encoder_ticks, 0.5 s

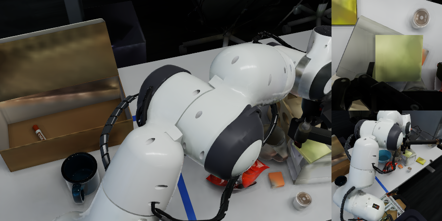R joints -61 31 -3 -94 -12 122 -71, 252 -619 176, -22 -4 -97, -21 98 1, 89. Camera -249 -48 1129, 59 -18 -79, -29 -96 0
1355,2406,2009,982,1912,3433,1245,89

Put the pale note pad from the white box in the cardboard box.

1347,2445,2006,986,1910,3474,1245,89
